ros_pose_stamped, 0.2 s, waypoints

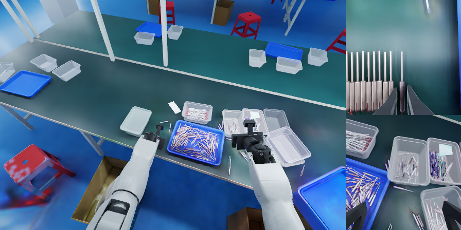R 595 -278 219, 79 -7 -61, 1 -99 13, 89. L 653 154 16, 41 -13 -90, -31 -95 -1, 12. Base. Camera 160 59 946, 61 1 -79, 1 -100 0
right_pose: {position: {x: 0.5946, y: -0.2782, z: 0.2190}, orientation: {x: 0.896, y: 0.032, z: 0.439, w: 0.054}}
right_gripper: {position: 0.0893}
left_pose: {position: {x: 0.6531, y: 0.1537, z: 0.0157}, orientation: {x: 0.964, y: -0.153, z: 0.216, w: 0.031}}
left_gripper: {position: 0.0120}
base: {forward: 0.0000, left: 0.0000, turn_left: 0.000}

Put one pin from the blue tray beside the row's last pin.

right_gripper: {position: 0.0891}
left_pose: {position: {x: 0.6531, y: 0.1536, z: 0.0157}, orientation: {x: 0.964, y: -0.153, z: 0.216, w: 0.031}}
left_gripper: {position: 0.0195}
base: {forward: 0.0000, left: 0.0001, turn_left: 0.000}
